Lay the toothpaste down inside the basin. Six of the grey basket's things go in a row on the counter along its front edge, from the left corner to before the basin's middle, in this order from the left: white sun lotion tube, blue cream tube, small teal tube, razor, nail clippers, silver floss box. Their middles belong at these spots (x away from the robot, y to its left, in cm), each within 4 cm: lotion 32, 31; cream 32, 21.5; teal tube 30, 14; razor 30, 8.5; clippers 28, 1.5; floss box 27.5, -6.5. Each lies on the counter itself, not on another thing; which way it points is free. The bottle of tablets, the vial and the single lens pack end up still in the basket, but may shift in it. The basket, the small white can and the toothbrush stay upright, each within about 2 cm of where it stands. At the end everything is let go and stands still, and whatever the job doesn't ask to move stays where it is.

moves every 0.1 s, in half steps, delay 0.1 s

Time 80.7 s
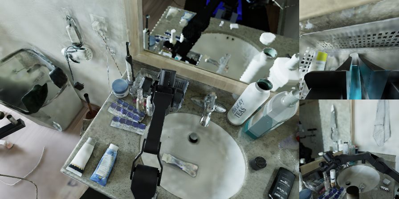C558 R513683382499568573592529474011

R509428507517504495500
R523416485511506494500
R532412462507508493500
R544402440503510492500
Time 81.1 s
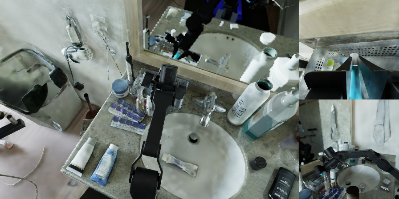C558 R517669380504563578592528473011

R548398426501512492500
R540412435501512494500
R532428448503510492500
R516464474
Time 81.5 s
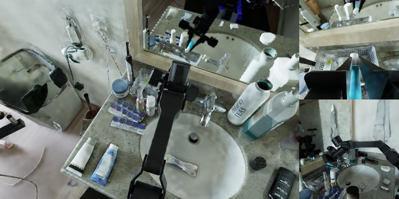C558 R525653369512562578591524466011

R505484491
R500494500
R500494500
R500492500
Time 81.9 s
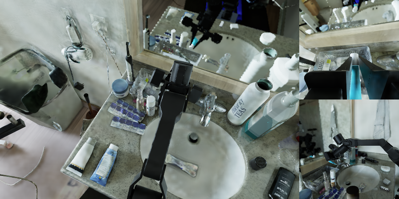C558 R526650367514561578591523465011

R500494500
R500496500
R500494500
hold
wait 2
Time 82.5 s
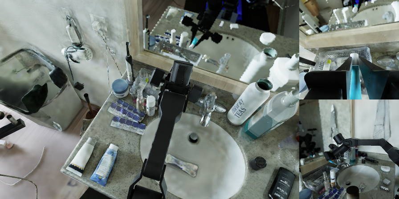C558 R526650367514561578591523465011

hold
R497498469500504502500
R491496438499508504500
R484496405499514506500
R483494384499518506500
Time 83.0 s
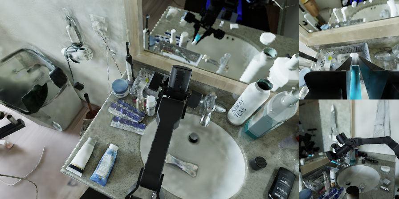C558 R524648356517561577589524461011

R468506382499516506500
R453514387499512506500
R434532401497506508500
R425544411495500507500
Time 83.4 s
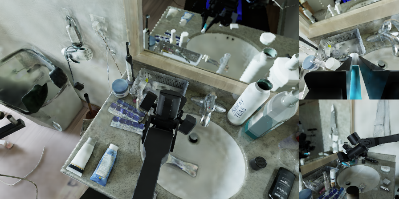C558 R515650333521563575584527453011

R418550416493496507500
R418552416493496505500
R418552416493494505500
R418552416495492505500
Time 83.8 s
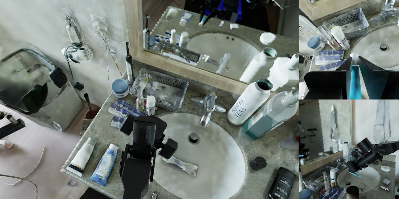C558 R499659316517567573585528455011

R422558417495490503500
R424562417495488503500
R431562425495486503500
R438560430498486502500
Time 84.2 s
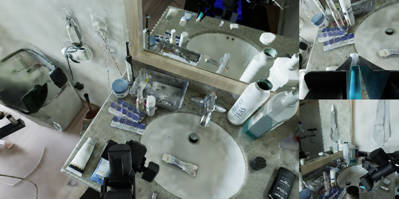C558 R485669302510569572587529460011

R457556449500490502500
R475548468500492502500
R489544482
R492546487
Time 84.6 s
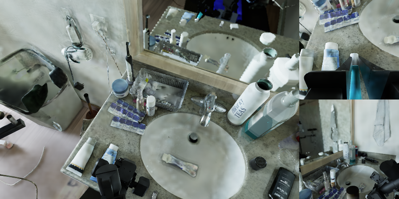C558 R477679293504569572589530466011

R495528493500498500520
R498510498498500500520
R500502500498500500511
hold
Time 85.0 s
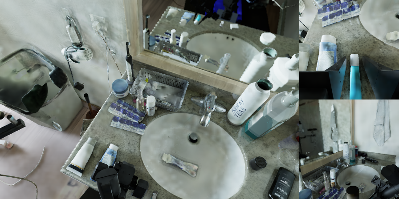C558 R476683291504569572590530467030

hold
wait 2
R501470492
R500438486
R512406516502504500500
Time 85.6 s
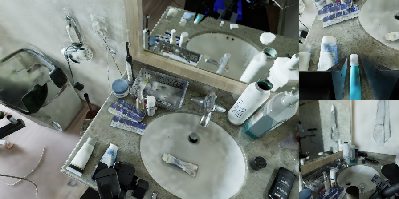C558 R476678290504570571590529467030

R525392546502510500500
R556406569500518500515
R577428579496522497515
R594442583494522497521
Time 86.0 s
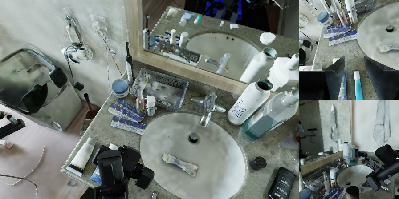C558 R486661302512570570585529457047

R595446581494520499512
R599450580494516499521
R597450582496512499511
R592458589498510500519
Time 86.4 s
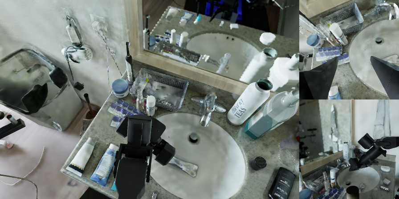C558 R506651318521573565580526445076

R587464594500510502510
R568488608505512505507
R552506619511514506500
R539522625515514506500
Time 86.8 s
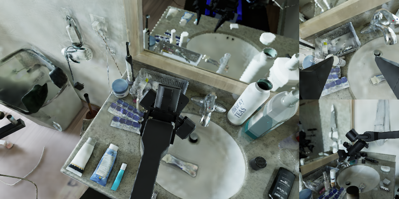C558 R520649340524572565574530440085

R539520625517514509500
R531516600513510508500
R523512576509508505500
R510504540506504503500
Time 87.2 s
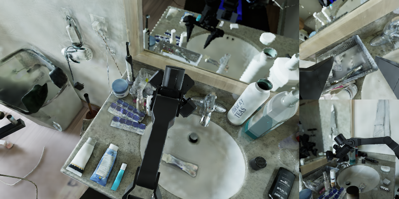C558 R527653360526567569568538437085

R504500513
hold
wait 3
R488506484496510524500
R474516472492520549500
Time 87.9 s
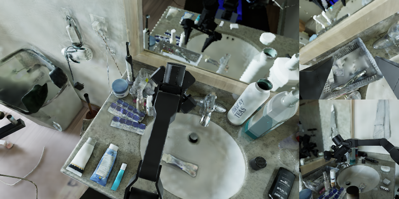C558 R527654361525568569564541436085

R462524456488536579500
R455528449482546592500
R454532444475554595500
R454530446470558592500
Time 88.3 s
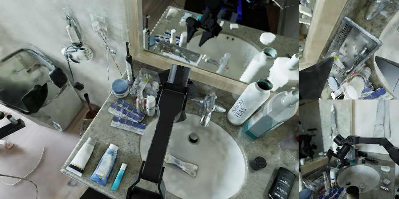C558 R518659351500583555510555417085

R460526455473548573500
R471518467476538553500
R488536486482518528500
R496554497484506512500
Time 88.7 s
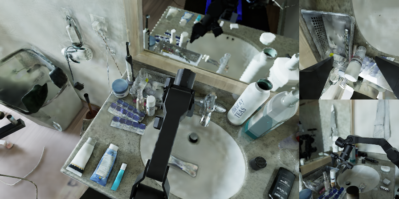C558 R512663344480588543466535413085

R501570504485500506500
R501572504485500506500
R501560504489500504500
R502548502491500503500
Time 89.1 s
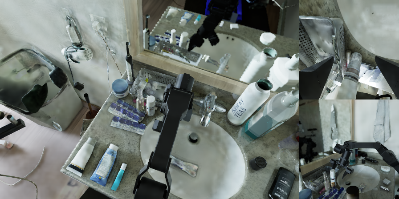C558 R512676344477591535466527410085

R502540502491500503500
R500538500491500503500
R505522505498500500500
R511510510505498495500
